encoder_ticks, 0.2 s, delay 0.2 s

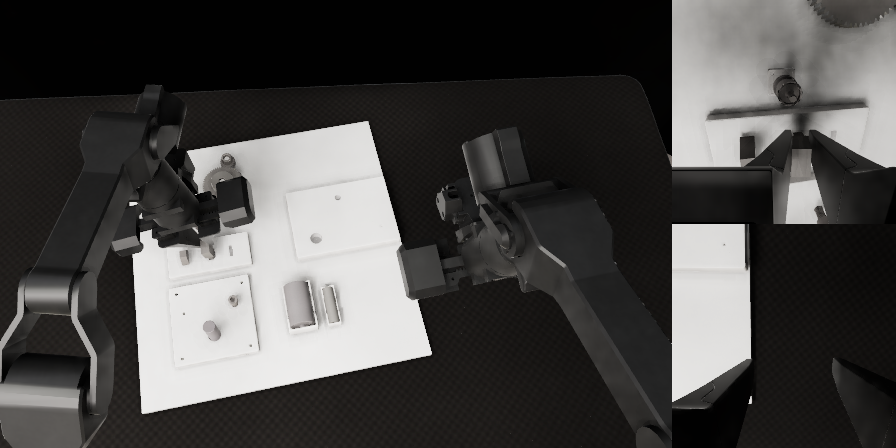R joints 12 107 89 -57 0 0, 402 -167 119, 25 5 -97, 20 -98 0, 50. L joints -5 144 129 -76 11 -15, 474 176 36, -4 -19 -98, 18 -97 18, 9. Camera 146 0 778, 43 -1 -90, -1 -100 1
2182,3271,3064,1397,2049,2048,50,1995,3684,3516,1178,2178,1877,9

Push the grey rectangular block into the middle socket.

2182,3271,3064,1397,2049,2048,50,1947,3673,3500,1193,2059,1825,0
